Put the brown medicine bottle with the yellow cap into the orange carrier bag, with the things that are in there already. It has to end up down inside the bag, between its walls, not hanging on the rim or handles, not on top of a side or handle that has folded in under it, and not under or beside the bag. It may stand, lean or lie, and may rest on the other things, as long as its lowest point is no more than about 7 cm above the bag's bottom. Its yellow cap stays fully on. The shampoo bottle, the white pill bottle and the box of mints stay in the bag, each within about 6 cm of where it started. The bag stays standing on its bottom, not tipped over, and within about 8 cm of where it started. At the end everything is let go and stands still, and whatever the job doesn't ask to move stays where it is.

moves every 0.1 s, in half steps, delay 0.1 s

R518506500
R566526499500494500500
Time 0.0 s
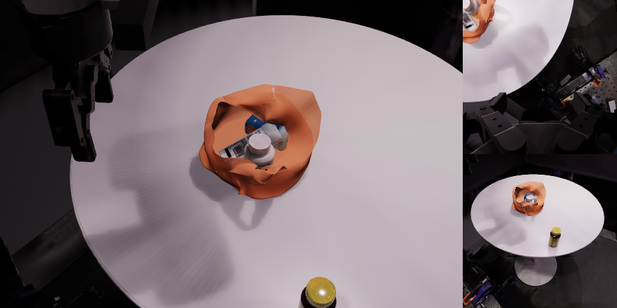C548 R461600344498600498496498400085

R636558493502488500500
R709602480502480500500
R682592480502482500500
R723630460502478500500
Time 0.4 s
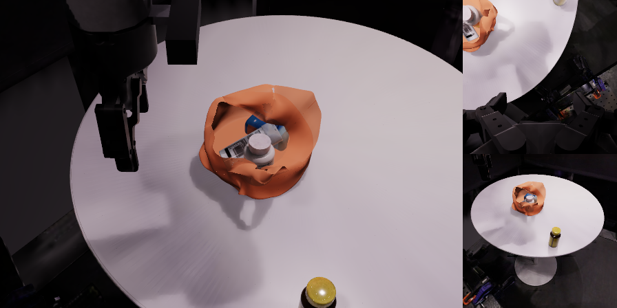C548 R475606344499600498501498400085

R744666435502474500500
R696640442502478500500
R707670419502476500500
R645630435502482500500
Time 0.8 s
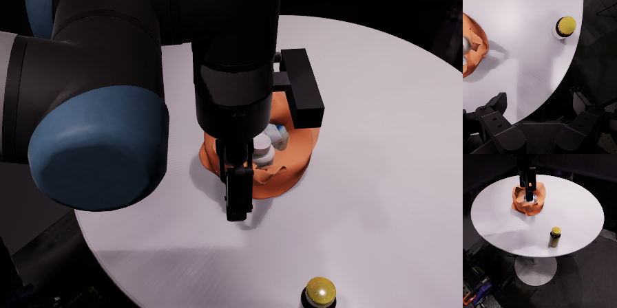C548 R501622339499600499510499401085

R648650420502480500500
R635652417502482500500
R612636425500484500500
R579602442500488500500
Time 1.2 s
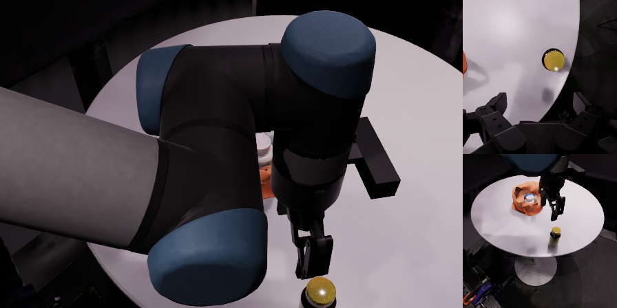C548 R520639330500600499518499402085

R547564462500492500500
R524536478
R510518489
R505510495
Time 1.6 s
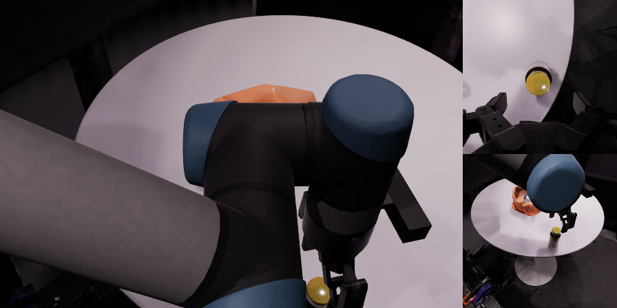C548 R527649324500600499522499403085

R501506498
R500504498
hold
hold
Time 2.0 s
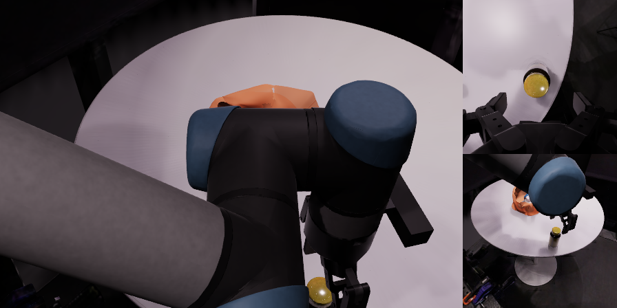C548 R528650324500600499523499403085

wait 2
R501522504
R505564511
R506586515
R504578516
R501556512
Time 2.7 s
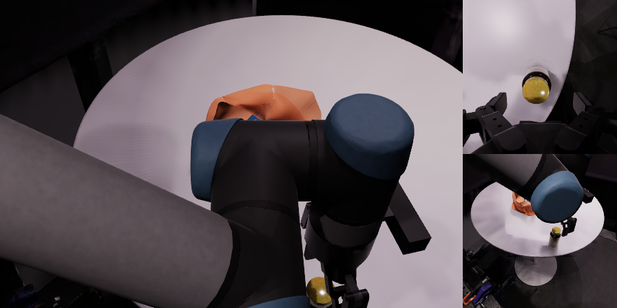C548 R528655324500600500523499403085

R500534508
R497518507
R497510505
R497506505
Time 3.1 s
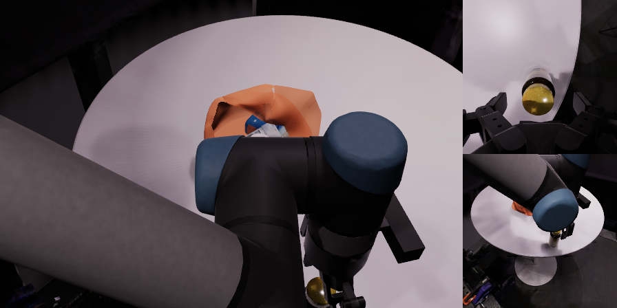C548 R529660325500600500523499403085

R497502505
hold
hold
hold
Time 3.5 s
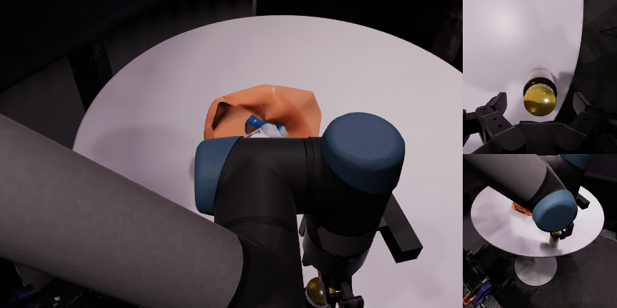C548 R529661326500600500523500403085

hold
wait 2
R500498498500502500460
R501498498500502500460
R501498498500500500460
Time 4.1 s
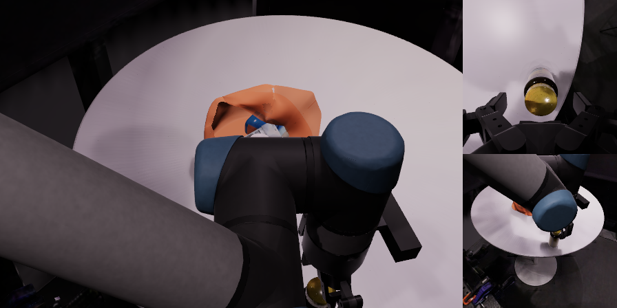C548 R528661326500600500523500403085

hold
R501498498500500500460
R501498498500500500460
R502498500500500500460
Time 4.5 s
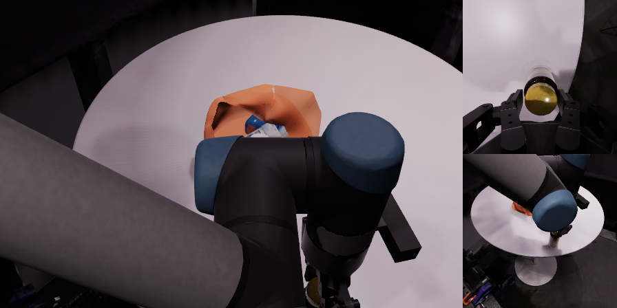C548 R528661326499600500523500403045

R502498500500500498460
R502498500500500500462
R502476500500492498462
R502432500500478500462
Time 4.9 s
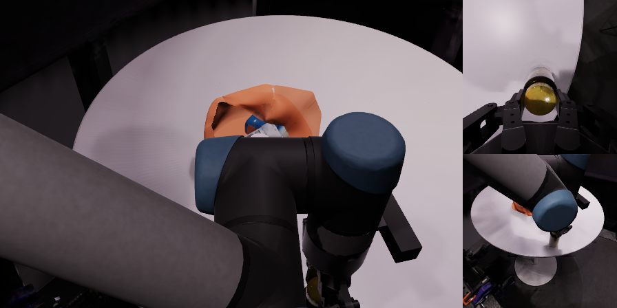C548 R528661326500600500523500403038

R502412500500472500490
R500422500500476500490
R500444500500482500490
R500468500500490500490
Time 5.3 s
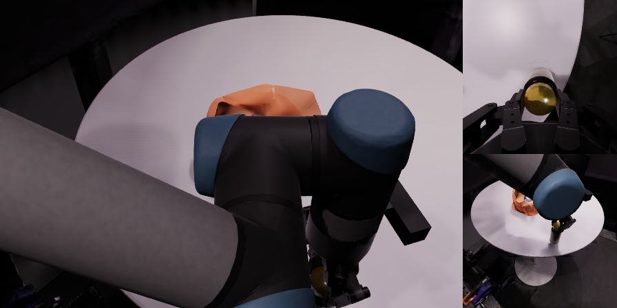C548 R529653326500600500531500405038

R500484500
R500492500
R500496500
hold
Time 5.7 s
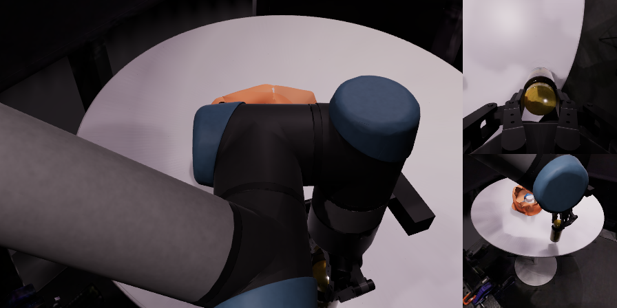C548 R529650326500600500534500406038

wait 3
R498498509504496499490
R490490535510486500490
R478476573522470499490
R463458615536452498490
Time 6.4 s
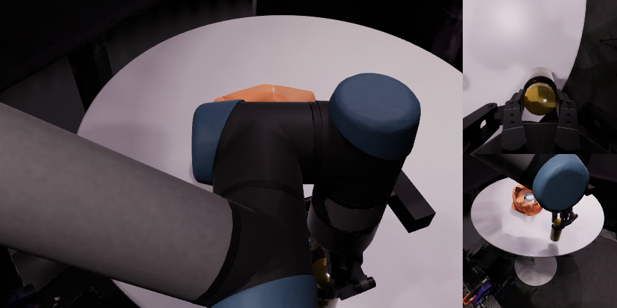C548 R528649327500600501536501407038

R446438654551436496490
R430418685562422492490
R416400704569414488490
R407386709572412483490
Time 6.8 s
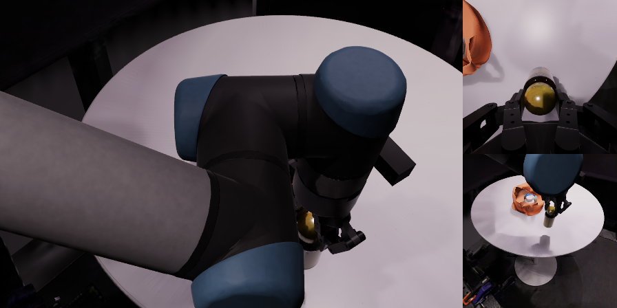C548 R523642343499598520558517420038

R403378701571414479490
R405378680566422476490
R414392652559436478490
R432416612545452481490
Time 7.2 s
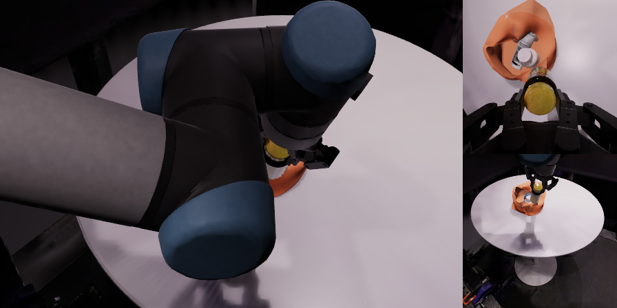C548 R513627367495588547583530452038

R451446573530468489490
R469470542517482494490
R481486523510490498490
R488496511504496499490
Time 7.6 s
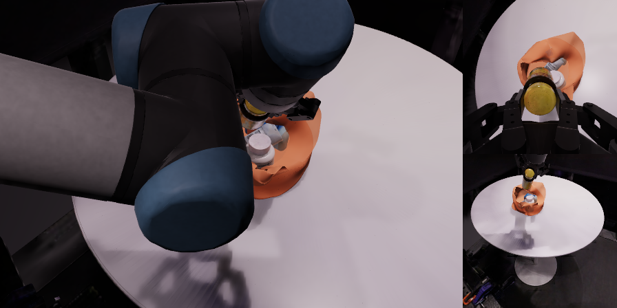C548 R507619377492581558591530471038

R491500506
R493502506
R495504503
R497502503
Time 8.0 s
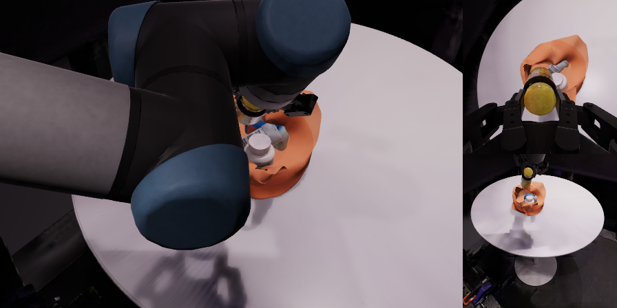C548 R506618378492580559591530472038

hold
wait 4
R499510506
R496520511
R496530517
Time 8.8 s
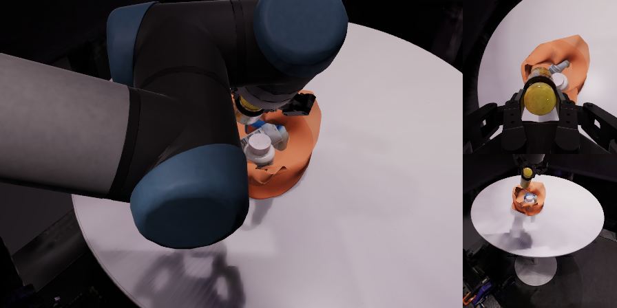C548 R506619379492580559591530472038

R495538522
R493542524
R494544526
R492544527
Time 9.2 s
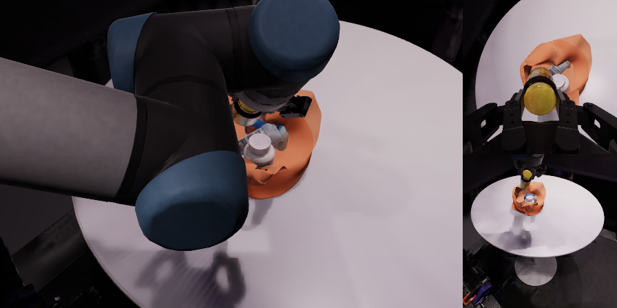C548 R505622381492580559591530472038

R492544527
R492544527
R492546527
R492546527
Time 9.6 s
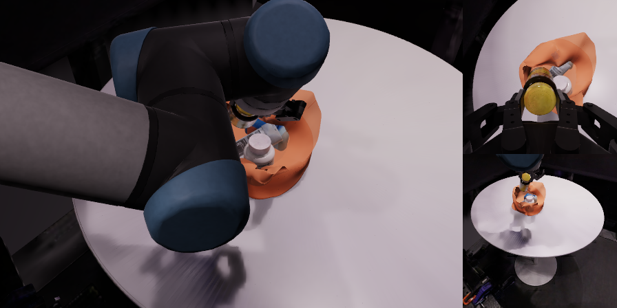C548 R504627384492580559591530472038

R492546527
R492546527
R492546527500498502490
R494544526
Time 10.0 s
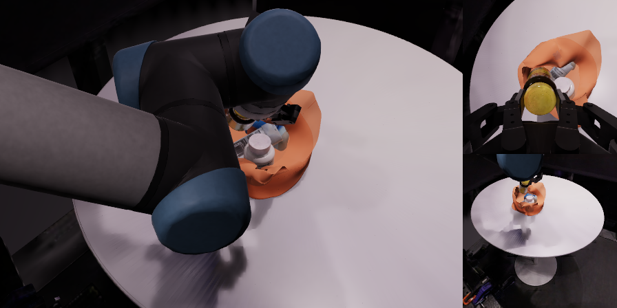C548 R503632388492580559591530472038

R494544528
R492544529
R493544530
R493544530
